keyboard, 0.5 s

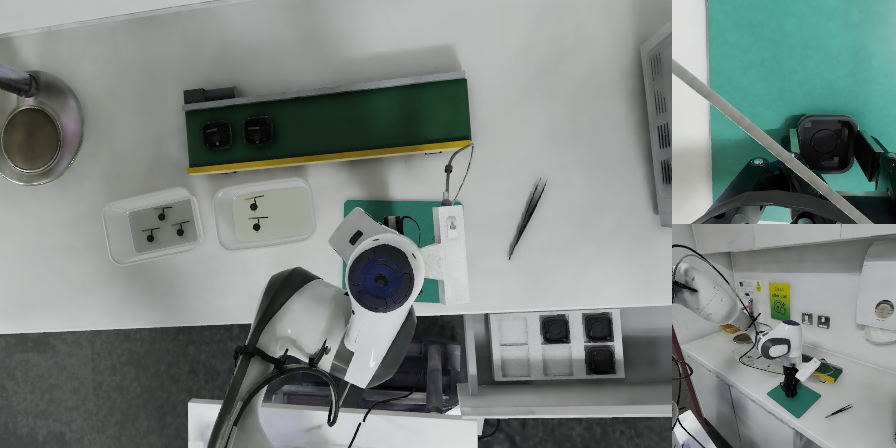R -48 895 -65, 0 100 0, 7 0 -100, 47. Camera 917, -17 99 -1, 99 17 0

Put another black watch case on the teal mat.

> x41
